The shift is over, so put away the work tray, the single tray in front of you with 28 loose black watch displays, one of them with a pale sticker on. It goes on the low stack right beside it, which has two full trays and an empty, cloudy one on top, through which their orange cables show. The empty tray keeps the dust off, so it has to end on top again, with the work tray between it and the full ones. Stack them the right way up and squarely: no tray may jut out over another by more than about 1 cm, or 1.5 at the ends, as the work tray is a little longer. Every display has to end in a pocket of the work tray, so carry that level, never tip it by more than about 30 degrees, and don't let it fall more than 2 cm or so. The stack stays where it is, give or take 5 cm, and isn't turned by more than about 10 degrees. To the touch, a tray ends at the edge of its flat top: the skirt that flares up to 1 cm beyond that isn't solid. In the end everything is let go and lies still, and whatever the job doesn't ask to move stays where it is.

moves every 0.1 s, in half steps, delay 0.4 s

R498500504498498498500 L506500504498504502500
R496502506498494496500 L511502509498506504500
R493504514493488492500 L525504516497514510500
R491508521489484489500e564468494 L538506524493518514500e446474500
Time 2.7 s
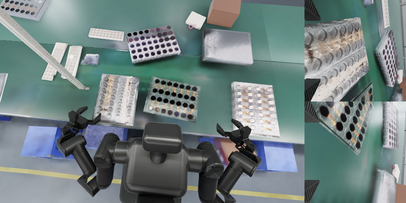C572 R625761304476559577596503528108e582733191 L403764325537558573590498456108e426742211

R484508529487478485500e582460499 L552506533491526519500e426468509
R480514527483474483500 L564510532487532521500
R478514534483470481485 L573512537487534523485
R476514538481468479485 L579510541488536525485
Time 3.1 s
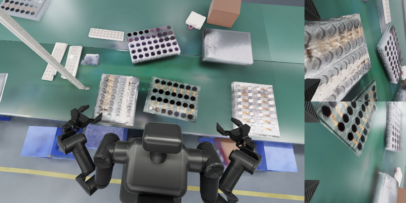C572 R625762307474563573594499534108e589731192 L407764328539562568586503449108e420741213

R475518540481468479472 L583510543488538525472
R473518540481468479479 L585510541490538525478
R475518540481468479471 L585512541490536525471
R475516540483468479480 L587512540488536525480
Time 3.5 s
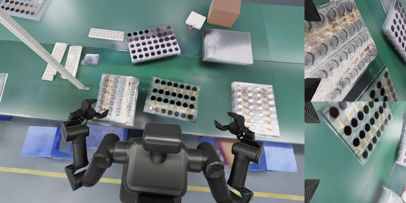C572 R621764314471575559585492552099e606724196 L420767336541575552571510430099e404734222

R475518540483470479472 L585514539490536525472
R475520540483472481480 L583516539490534525480
R477520540483472481472 L577516537489532523471
R485512523491484489480 L546506525495520514479
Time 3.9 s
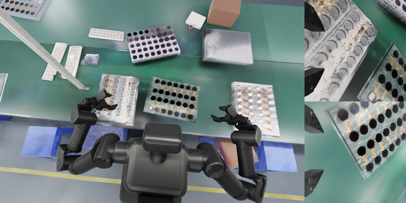C572 R616768322472586542570489571066e624715210 L437769344538586535548514413067e389726245

R487512523491484489487 L546508525495518514487
R491510515493488492500 L533508520495514512495
R490510525491484489483 L552508527493520514483
R482520531487478485484 L566514536491524519484
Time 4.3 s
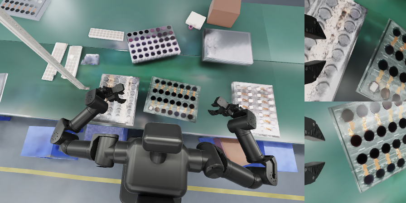C572 R612771328476593528555489583036e635706226 L452772351531592522527514405036e386718272

R480520533487476483473 L585520539491528519472
R497512522491486487480 L548512525497516512480
R513512521489486481490 L544512525495516512489
R498526526487482483500e462408619 L560520532493520516500
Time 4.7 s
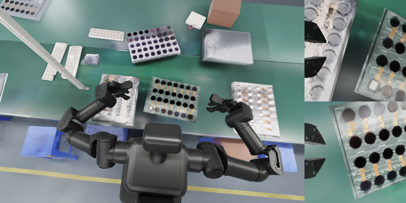C572 R608775333480596518544492590020e639693239 L462774356523596513512510401021e393718287

R482536527487478485500 L577526537493524516500
R485538521487482487500 L564528536493520516500
R483534521489484489500 L557528536495516514500e578480557
R487528519493488490500 L546526529497512510500e563480542
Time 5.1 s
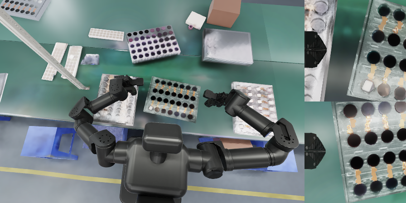C572 R605778339487599510532494594000e637669262 L475778361515599506496506400000e406718302

R489524517496492494500 L536522526499508508500
R493516511496496496500 L523518517498504504500
R496510506 L515512511
R498504504 L504504506
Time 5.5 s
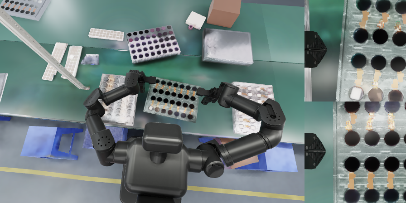C572 R603784344495600502521499598000e630663278 L488784368506600501483502401000e421717313

Le504490506
Le500490506
hold
hold
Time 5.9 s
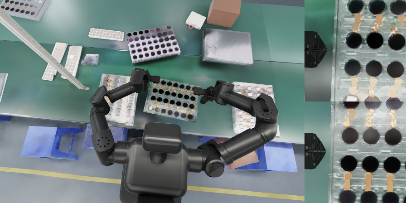C572 R602786345497600500520500598000e627663283 L491786370504600500481501402000e427716316

hold
hold
hold
R498510494500498500500 L504512494
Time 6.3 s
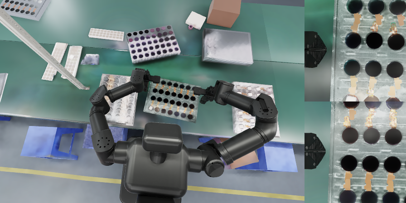C572 R602786345497600500520500598000e627664284 L491786370504600500481500402000e428716317

R495522490 L507524487500500502500
R495532488 L507538484
R495536490 L505544488
R500532496 L500540494
R500528498 L500534496
R500522500 L502526498
R500516498 L500522496
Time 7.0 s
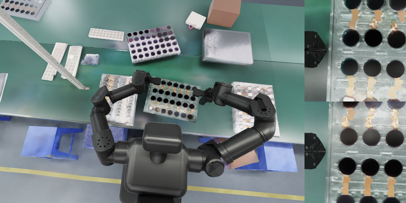C572 R601792344497600500519500598000e627666285 L493792368503600500481501402000e428718316

R502508500 L500512496
L500508496
L500508496
L500508496
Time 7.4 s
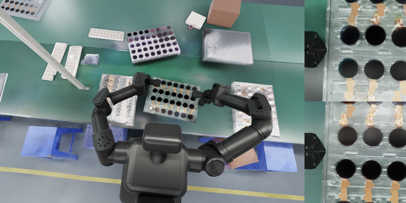C572 R601796343497600500519501598000e626668287 L493797368503600500481501402000e429720315

L500508496
L500508496
L500508496
L500508496
R498500500 L504504496
R494498502 L506500496
R492500503 L508502493
R490500503 L508502495
R486498501502498502500 L514502493498502498500
R478496503502498504500 L517500491
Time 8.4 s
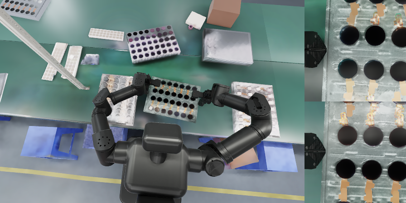C572 R601796344497600500519500598000e626669287 L493797368503600500481501402000e430720315

R468494506502496506500 L523498488498504498500
R460490507503494508500 L529496486498506496500
R462486506503494508500 L529492486498506496500
R462482506503496508500 L527486486498506496500
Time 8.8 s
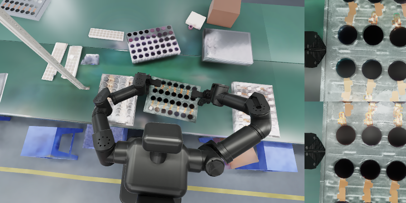C572 R600796344497600501519500598000e625669288 L494797368503600500482500402000e430720315

R464476506503496508500 L527480486498506496500
R464472508503496508500 L527476488498506494500
R462474506501494508500 L527480488498506494500
R464478506501494508500 L527484486498506496500
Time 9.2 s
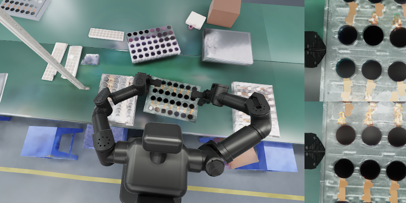C572 R600796344498600501519500598000e625668287 L494796368503600499482500402000e431720315

R464484506503494508500 L529488486498506496500
R464488506503494508500 L529492486500508496500
R464490504503496508500 L529494486498508496500
R464488506503496508500 L527494486498506494500
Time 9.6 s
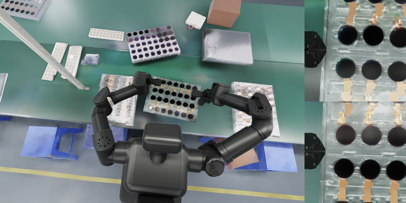C572 R600793344497600500519500598000e626667286 L494794368503600499483500402000e430719316

R464488506503496508500 L527494486498506494500
R464488506503494508500 L527494486498506494500
R464488506503494508500 L527494484498506496500
R464488506501494508500 L527494484498506496500
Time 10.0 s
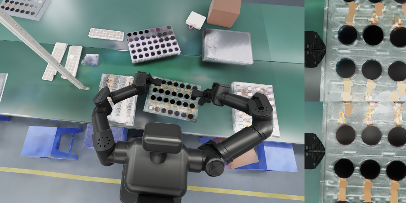C572 R600793344497600501519500598000e626667286 L494793368502600500482500402000e430719316

R462490504501496508500 L527494484498506496500
R464490508503496508500 L527494486498506496500
R464490506503494508500 L527494486498506496500
R464488506503494508500 L527494486498506494500
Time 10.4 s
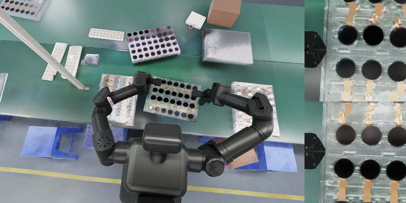C572 R600793344497600500519500598000e626667286 L494793368503600499482500402000e430719316

R462488506503494508500 L527494488498506494500
R462490506503496508500 L527494488498506496500
R462490506503496508500 L527496486498506496500
R464490506503494508500 L527494486498508496500
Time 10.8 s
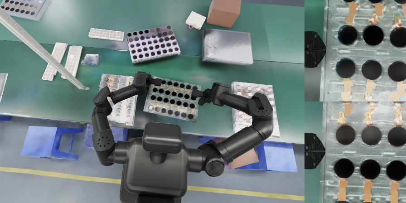C572 R600793344497600501519500598000e626667286 L494793368503600499482500402000e430719316

R462490504501494508500 L527494486498506496500
R462490504501494508500 L527494486498506496500
R462490506503494508500 L527494486498506496500
R464488506503496508500 L527494486498506494500
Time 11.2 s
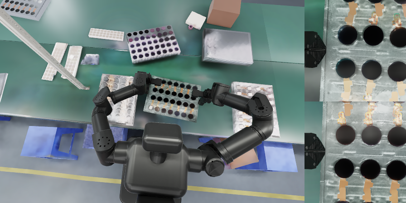C572 R600793344497600501519500598000e626667286 L494793368503600499482500402000e430719316

R464488506503496508500 L527494486498506494500
R462488506503494508500 L527494486498506496500
R464488506503494508500 L527496486498506496500
R464488506503494508500 L527496486498506496500
R464490506503496508500 L527494486498506496500
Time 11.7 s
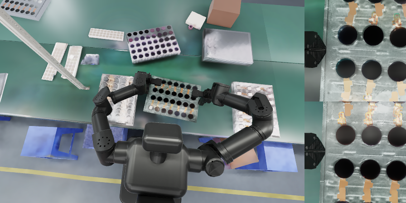C572 R600793344497600501519500598000e626667286 L494793368503600499482500402000e430719316

R464490506501496508500 L527494486498506496500
R464490504501496508500 L527494486498506494500
R464490506503494508500 L527494488500506494500
R464490508503494508500 L527496486500506496500
R462490506503494508500 L527496484498506496500
R462490506503496508500 L527496486498508496500
R462490506503496508500 L527494486498508496500
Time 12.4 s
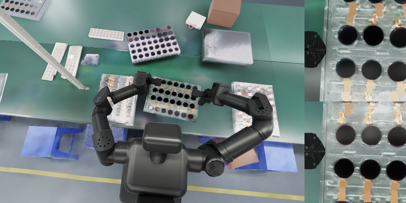C572 R600793344497600501519500598000e626667286 L494793368503600500482500402000e430719316

R462490504501494508500 L527494486498506496500
R462488504501494508500 L527494486498506496500
R462488506503494508500 L527494486498506496500
R464488508503494508500 L527494488498506496500
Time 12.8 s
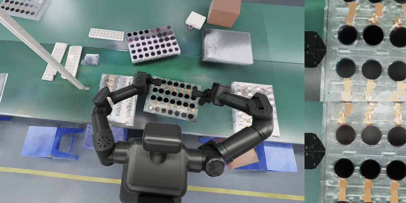C572 R600793344498600501519500598000e626667286 L494793368503600500482500402000e430719316

R464488508503494508500 L527494488498506496500
R462488501503498510500 L529494490498508494500
R462486495503500510500 L532494494498512494500
R460488477503506510500 L536494498498518494500
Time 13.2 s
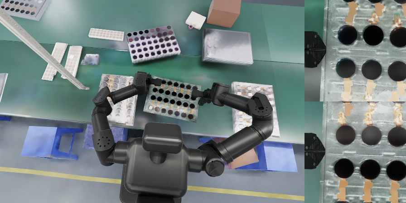C572 R600793344498600500519500598000e626667286 L494793368503600500482500402000e430719316

R462488466503512510500 L540494499498522496500
R459488455503514512500 L544494501498524496500
R457486451505516514500 L546494501498526496500
R455486449505518514500 L548496501496528494500
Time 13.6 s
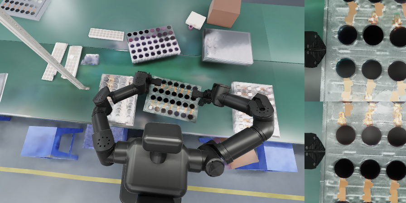C572 R600793341497600501523500597000e628667283 L494793369503600500478500403000e431718317

R455486451505518512500 L548496501496528494500
R453484457507518512500 L550496501498528496500
R453484457509518511500 L552496499498528496500
R453486459509518511500 L554498496496528494500
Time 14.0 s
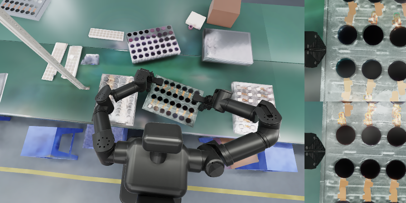C572 R598793329494600502538500593000e633669275 L498793373503600499463500407000e435716318

R453488461509520511500 L556500494496528494500
R454490465509520511500 L558502494496526494500
R454492467509520511500 L560504492496526494500
R456492475509518509500 L557504490496524494500
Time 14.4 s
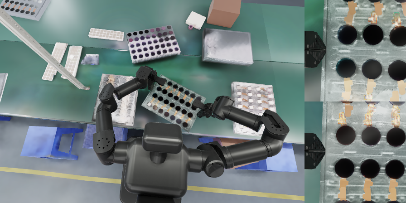C572 R594793317492600505552500585000e638674264 L503793376502600499448500414000e441714321

R459490481509516509500 L555502486496524494500
R465488492509510507500e504526464 L547500483496518494500
R470488502509508507500 L543498481496512494500
R479492517508504505500 L537502482496508494500
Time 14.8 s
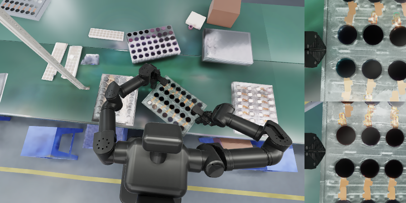C572 R590794306490599509565500576000e641680254 L509794379502600499436500423000e449712322

R481498521508500505500 L535508480496508494500
R483496523508500505500 L527510480496506496500
R487494517506500504500 L525508480496504496500
R487490519506500504500 L525506480496504496500
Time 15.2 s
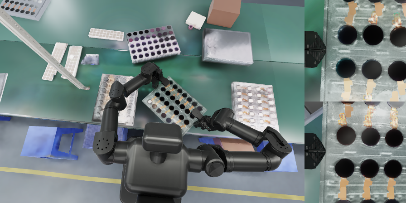C572 R587795301489599510570500572000e641684249 L512795379502600498431500428000e454711322

R487490521506500504500 L523504480496504496500
R485490519506500504500 L523502480496506496500
R485490519506500504500 L525502480496506494500
R485490519504500504500 L525500480496504494500
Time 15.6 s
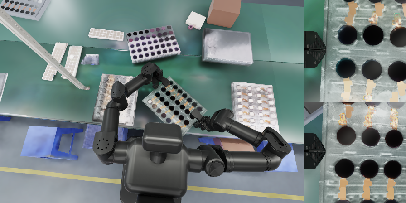C572 R587796301489599511570500572000e641684249 L512796380502600498431500428000e456711322

R485490519504498504500 L525500480496504496500
R487490521506498504500 L525500480496504496500
R487490521506500504500 L525500480496504496500
R487488521506500504500 L525500480496504494500
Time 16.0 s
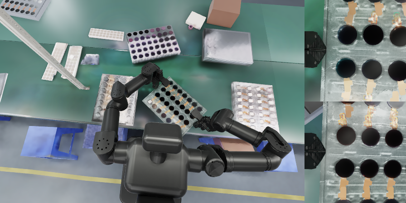C572 R587796301489599510570500572000e641684249 L512796380502600498431500428000e456711322

R491492515506500504500 L519500485498504496500
R495494508504500502500 L511500491
R498496504 L506502496498502498500
R502498500500500500500 L500502500
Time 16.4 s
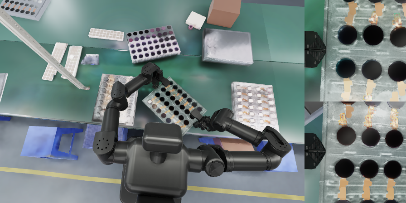C572 R587796301489599510569500572000e641684250 L512796380502600498431500428000e456711322

R506494496 L498498504
R510492493 L494494506
R504476496 L493478509
R504462498 L492464507
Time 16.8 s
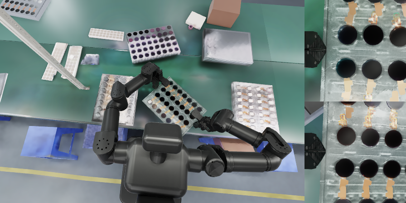C572 R587796301489599511570500572000e641685247 L512797380503600498430500428000e456711322

R500450504 L488452505502496500500
R499446508 L484448499
R497446508 L463450492500494500500
R499448508 L447452489500492498500
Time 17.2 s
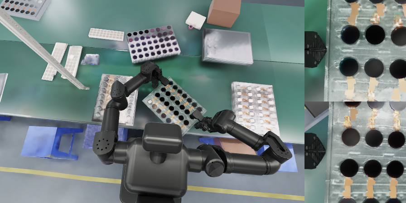C572 R589792298489599509569501572000e641687243 L510793381502600497430500428000e454710323

R499450508 L423456487500488498500
R501454510 L413460482500486500500
R501460508 L400468479500484500500
R501464508 L394476475500484498500
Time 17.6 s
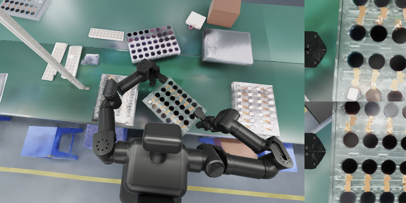C572 R588782298489599509570501572000e641689239 L502783380502600498434500425000e441708323

R500470506 L388484475500484498500
R502474506 L388490475500484500500
R500482504 L386496475500482500500
R500488504e502486496 L386500475500482500500
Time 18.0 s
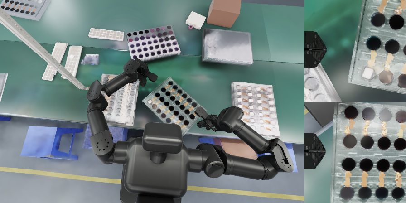C572 R588775299489599510570501572000e641689238 L481776376503600498444500417000e421706318

R500494502e502486496 L386502475500482500500
L386502477500480500500
L384502478498482500500
L386502477498482500500
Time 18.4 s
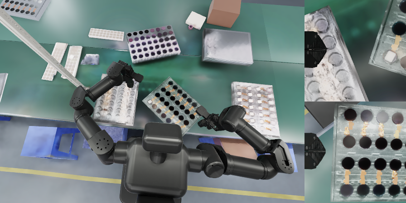C572 R589771300489599511570500572000e641688238 L456775372503600499455500411000e403704307

L384502478500480500500
L382502478500480500500
L382500478500482500500
L384500480500482500500
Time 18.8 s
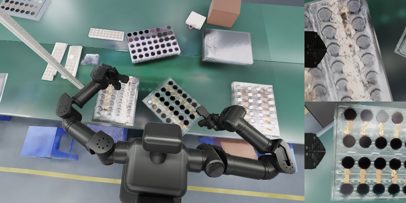C572 R589771299489599511570500572000e641687238 L433775367503600499468500405000e391700296

L390502479500482500500
L397502481500482500500
Re502488496 L413502484498484500500
Re502488496 L427502487500488500500
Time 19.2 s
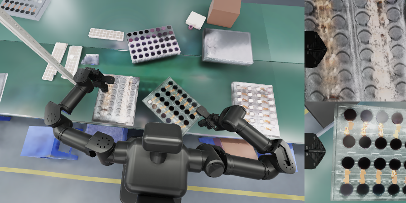C572 R588771299489599511570500572000e641687238 L409775363503600500480500402000e383696285

R502502496 L451502491500492500500
L465502492500494500500
L488502497
L494502498
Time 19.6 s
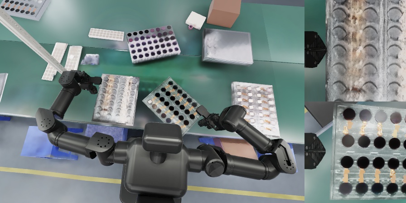C572 R588771299489599511570500572000e641686238 L391775360504600500491500400000e380693280

hold
hold
hold
hold
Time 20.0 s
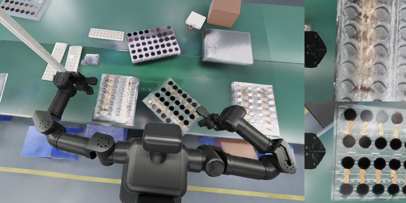C572 R589771299489599511569500572000e641686239 L387775359503600500493500400000e379692278

hold
hold
Re500504494
R502502504500502502500e499506492
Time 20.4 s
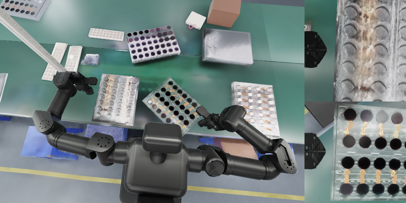C572 R588771299489599511569500572000e641686238 L387775359504600500493500400000e379692278

R504504506500506504500e499510486
R503506510503510508500e497516482
R501508514503514510500e497520480
R501512516501516510500e495526482
R499514520501518514500e493534484
R494514526503518516500e491540481
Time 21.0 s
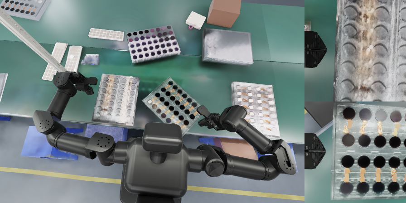C572 R589771301486598512572502569000e641688237 L387775359504600500493500400000e379692278

R486518531503518518500e489548485
R476520536503518522500e485554489
R467522540504518526500e482562493
R455522545504514528500e478568499
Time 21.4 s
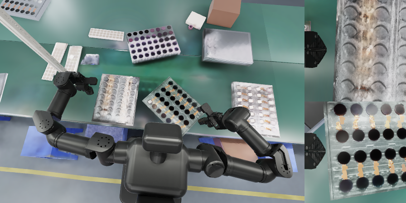C572 R589774305479597515580508560000e640694233 L387775359504600500493500400000e379692278

R441522550504512528500e475572512
R425520555504508530500e472574524
R410516560504504532500e466574534
R394510565506500532500e461574547
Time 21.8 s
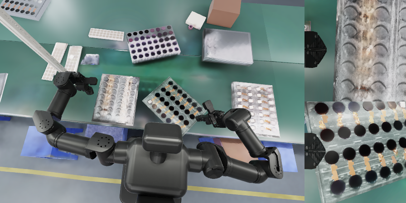C572 R583779312466592520584520550000e636705232 L387775359504600500493500400000e379692278

R378504566506494532500e458570561
R364496565506490530500e453564573
R354488564506484526500e450556588
R344478558508478524500e446546598
